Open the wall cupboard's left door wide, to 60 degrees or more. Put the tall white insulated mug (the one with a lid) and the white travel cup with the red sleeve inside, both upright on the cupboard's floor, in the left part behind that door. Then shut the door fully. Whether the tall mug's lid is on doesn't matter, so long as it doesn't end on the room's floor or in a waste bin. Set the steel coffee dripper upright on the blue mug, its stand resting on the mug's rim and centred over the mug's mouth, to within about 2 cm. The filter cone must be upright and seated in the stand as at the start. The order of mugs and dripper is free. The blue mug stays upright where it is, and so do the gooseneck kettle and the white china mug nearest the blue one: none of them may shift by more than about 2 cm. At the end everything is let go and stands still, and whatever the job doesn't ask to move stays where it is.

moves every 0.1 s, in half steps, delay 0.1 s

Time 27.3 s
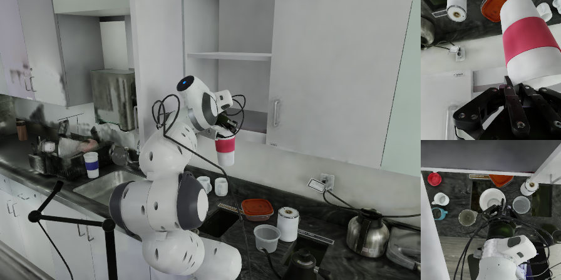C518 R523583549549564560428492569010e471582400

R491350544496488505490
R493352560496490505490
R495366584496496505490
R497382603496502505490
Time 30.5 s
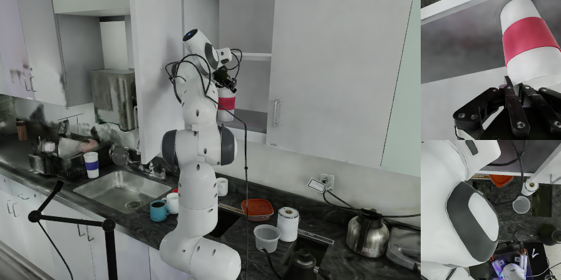C518 R526553597552568552437490577010e491571460

R518520515504506500490
R510514510
R503504505
hold
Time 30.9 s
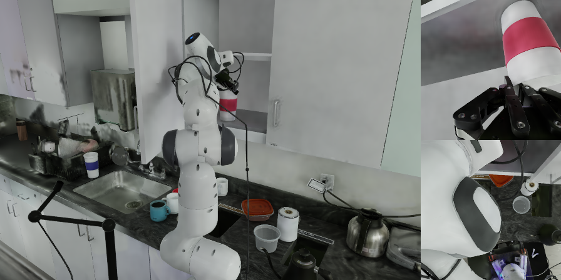C518 R529555599552567553438487578010e491571460

hold
hold
hold
R502504499
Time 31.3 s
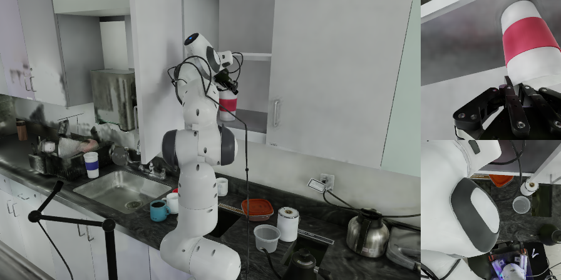C518 R528555599553567553438488578010e491571460

R504504500
R504504500
R503504498498500501523
R503504498498500501523
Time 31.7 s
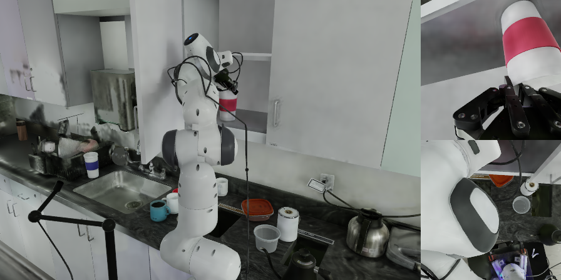C518 R528555599553566553438488578010e491571460

R502504499498500501523
R502502499498500501513
hold
hold
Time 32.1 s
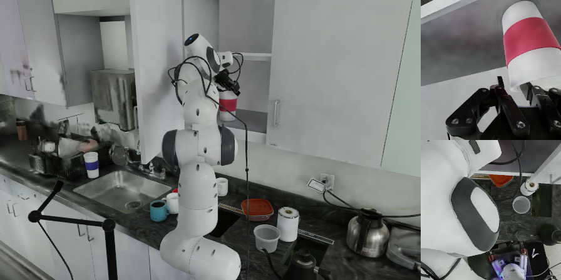C518 R529556599553567552439488578034e491571460

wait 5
R498496501
R484478488
R470462476
R457448465500498500540
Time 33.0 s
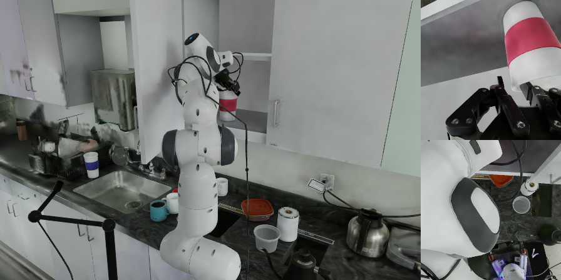C518 R528555598553567551439488579034e491571459

R450442457500498500540
R461456449501498497540
R477474440501498495540
R497504430500498493532
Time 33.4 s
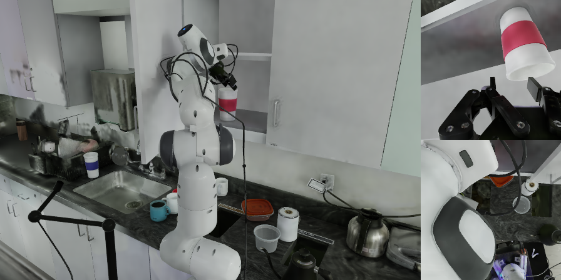C518 R522547592553567552439487578061e489571457

R509532419500500493522
R523552415500500493513
R530564411502502492500
R532576412502502492500
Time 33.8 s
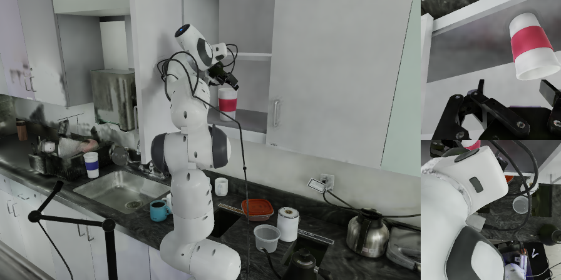C518 R524549581555565552440488579088e484570445

R531582413504502491500
R531586418505500493500
R529588421505500493500
R529590426503500494500
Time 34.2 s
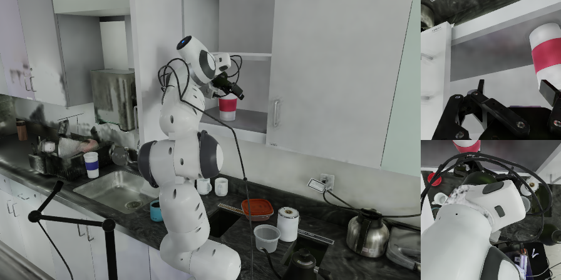C518 R528557572558563551441489580088e479570432

R526592429503500494500
R524594438504500495500
R524596445504502495500
R523598452504502495500
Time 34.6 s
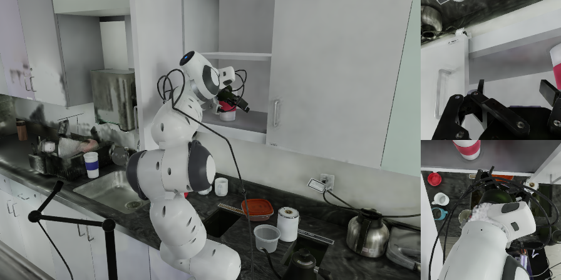C518 R534570563561562550442491581088e474573420

R523598457506504494500e470526439
R523596464506506494500
R525596467506508494500
R523596475506506494500
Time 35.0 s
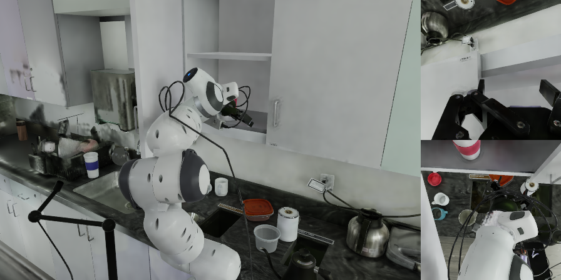C518 R537582558562562548444492582088e472575414

R523594480506506494500
R525594483506508494500
R526592485506508494500
R526592490504508495500
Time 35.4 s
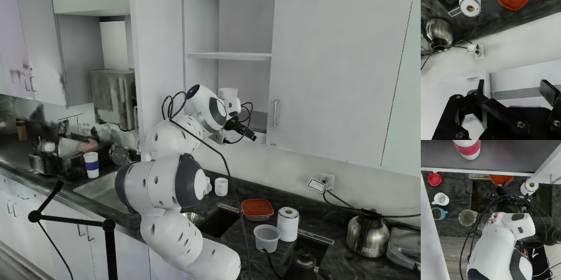C518 R542597556565562545447493585088e470577412

R526592492504506495500
R525590495504506495500
R525590499504506495500
R527590503503506498500
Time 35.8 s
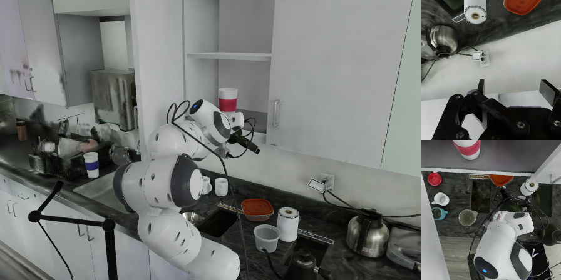C518 R546609555566562543450494586088e468577413

R529592506503506498500
R531592510
R535592512502504499500
R536592511
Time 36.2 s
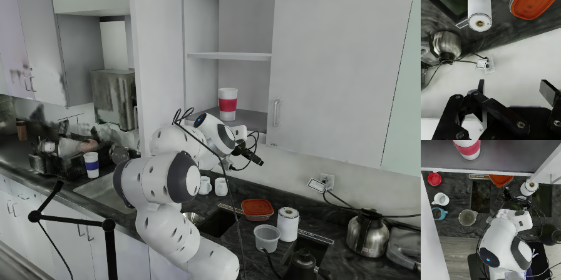C518 R551624554568562540453495588088e467576418

R537590513
R540588514502502499500
R541588511
R541588511501500502500
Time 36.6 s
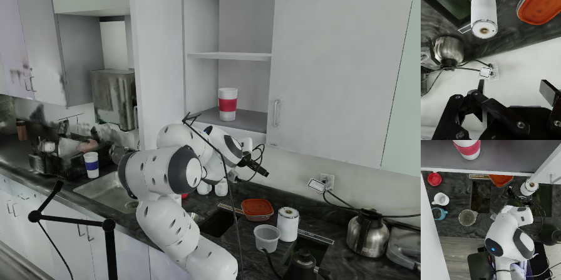C518 R557635555569562538455496589088e468574425

R543588510
R543586510501498502500
R543586510501496502500
R543588510500496504500
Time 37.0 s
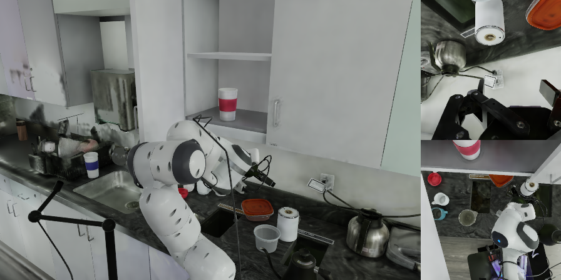C518 R565647555569562536456498590088e471572434

R543588510500496504500
R541586511501494506500
R541582516501494506500
R527558519501494506500
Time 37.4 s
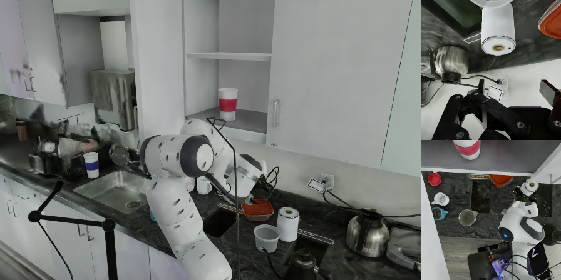C518 R573659553569563535455500589088e477570443

R523554519502494508500
R516550521504492507500
R514548517503492505500
R509538516504494507500
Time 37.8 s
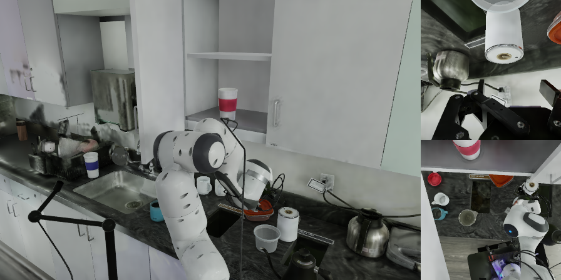C518 R578668553568565534454502589088e485570448

R505534516504494507500
R500530516504494507500
R499528514503494505500
R498526513503494505500
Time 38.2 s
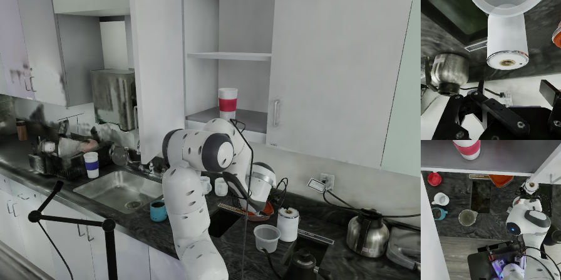C518 R581673553567566535453502588088e491570451

R498524513503496505500
R497522511503496505500
R499522510503496505500
R499520510503496505500
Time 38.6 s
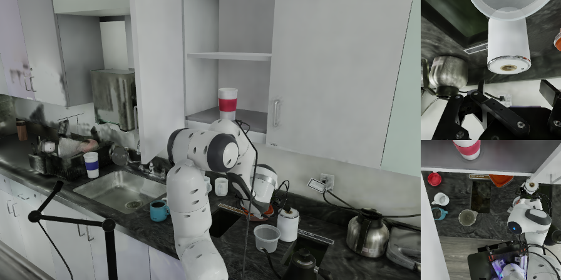C518 R582676553566566535452502588088e493570452

R496516509503496505500
R494510510505498504500
R492506509505498504500
R489502509505498504500
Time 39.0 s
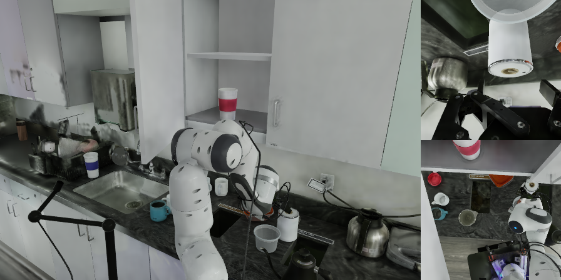C518 R583677553566567535451502587088e496570453

R489502509
R489502509
R491502508
R491502505
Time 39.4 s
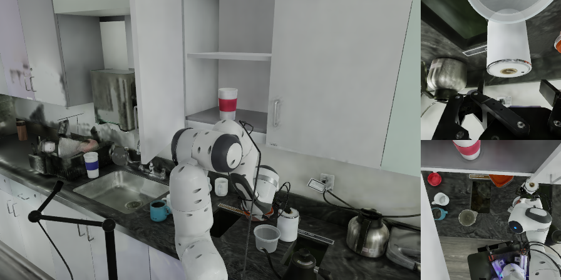C518 R582677554565567536451501587088e496570453

R497502502
hold
hold
hold
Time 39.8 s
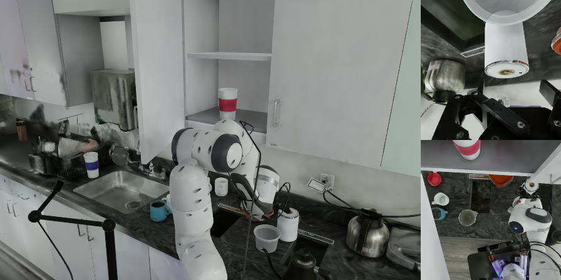C518 R581678554564567537451500587088e496570453

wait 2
R521500513498498501500
R543502526497496502500
R565508537496494505500
R581516544493492508500
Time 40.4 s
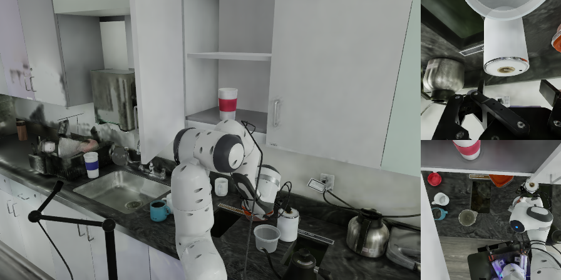C518 R584677556564567537450499587088e499570454

R585528548489494513500
R586538550489494518500
R580548551487494521500
R577558550483494523500
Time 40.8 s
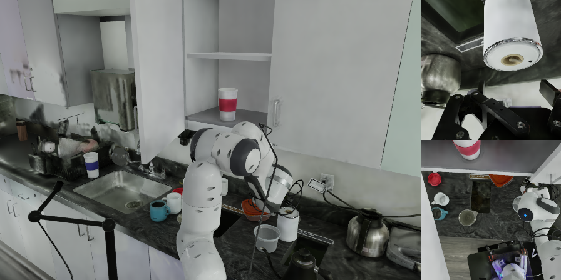C518 R595679562560571537449499586088e511573457

R568568546479494528500
R563578542476496530500
R547582533472496535500
R531584526471496538500
